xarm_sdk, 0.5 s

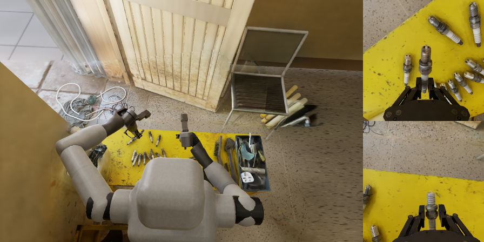R 453 -29 90, 46 6 -88, 13 -99 0, 23. L 434 257 86, 0 -1 -100, -59 -81 0, 11. Camera -38 -11 1284, 44 -1 -90, 3 -100 2
right.set_servo_cartesian([452.6, -29.1, 89.9, 179.9, -27.8, 7.6])
right.set_gripper_position(274)
left.set_servo_cartesian([433.5, 257.4, 86.4, 179.9, -0.4, -36.1])
left.set_gripper_position(130)

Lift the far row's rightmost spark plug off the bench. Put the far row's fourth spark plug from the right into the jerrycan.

right.set_servo_cartesian([448.5, -15.3, 101.8, 184.9, -27.7, 4.9])
right.set_gripper_position(0)
left.set_servo_cartesian([432.6, 272.1, 111.3, 179.6, -3.1, -33.2])
left.set_gripper_position(0)
